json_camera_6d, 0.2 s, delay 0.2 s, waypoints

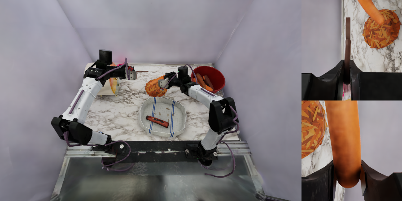R 112 -172 874, -67 -30 68, -14 -85 -51, 36. L -102 -171 711, 81 -14 57, 0 97 24, 10. Camera 853, 0 -49 -87
{"right": {"position": [0.112, -0.172, 0.874], "rotation": [-0.733, 0.437, -0.521, -0.140, -0.847, -0.513], "gripper": 0.036}, "left": {"position": [-0.102, -0.171, 0.711], "rotation": [0.592, 0.197, -0.781, -0.001, 0.970, 0.244], "gripper": 0.010}}

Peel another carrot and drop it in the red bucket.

{"right": {"position": [0.109, -0.273, 0.843], "rotation": [-0.652, 0.615, -0.444, -0.009, -0.591, -0.806], "gripper": 0.000}, "left": {"position": [-0.048, -0.209, 0.711], "rotation": [0.647, 0.647, -0.403, -0.275, 0.691, 0.668], "gripper": 0.000}}
